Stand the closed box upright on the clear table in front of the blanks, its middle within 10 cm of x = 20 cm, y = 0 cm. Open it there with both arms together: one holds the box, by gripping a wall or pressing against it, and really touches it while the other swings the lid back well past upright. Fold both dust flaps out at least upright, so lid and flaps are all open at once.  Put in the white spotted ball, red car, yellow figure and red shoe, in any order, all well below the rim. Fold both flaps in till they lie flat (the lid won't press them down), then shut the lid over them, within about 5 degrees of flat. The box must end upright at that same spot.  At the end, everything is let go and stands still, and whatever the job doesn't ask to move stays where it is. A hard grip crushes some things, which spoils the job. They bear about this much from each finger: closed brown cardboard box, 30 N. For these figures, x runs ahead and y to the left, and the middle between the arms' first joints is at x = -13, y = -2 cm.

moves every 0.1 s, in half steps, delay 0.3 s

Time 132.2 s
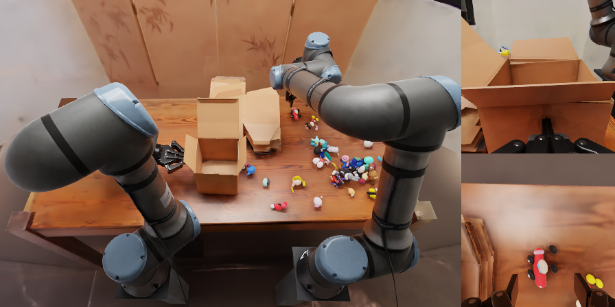C558 R572733449500600500600500505065 L469720374596527497498496400000

R498538499
R500542500
R500544500
R500546500
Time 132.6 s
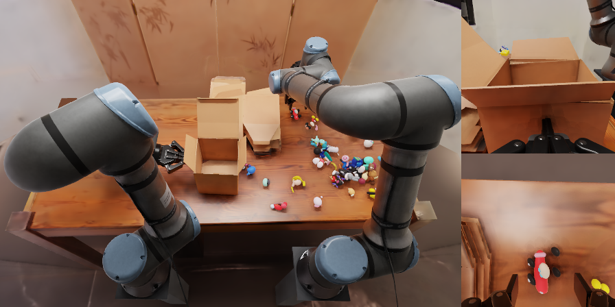C558 R571737448500600500600500506065 L469720374596527497498496400000

R500546500
R500542500
R500536500
R500526500500500500460
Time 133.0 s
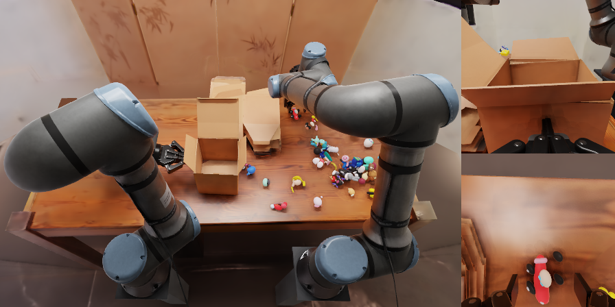C558 R571742448500600500600500506065 L469720374596527497498496400000

R500518500500500500460
R500512500500500500460
R500506500
R500504500500500500460
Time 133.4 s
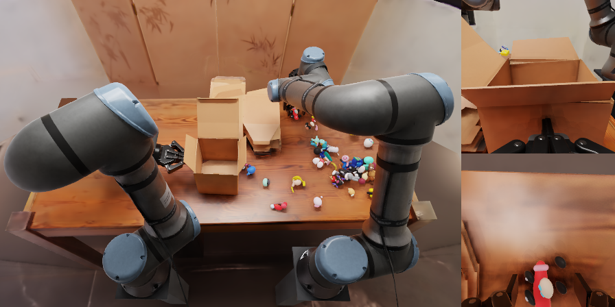C558 R571746448500600500600500506065 L469720374596527497498496400000

R500502500500500500460
R500502500500500500460
R501502498500500500460
R501490498
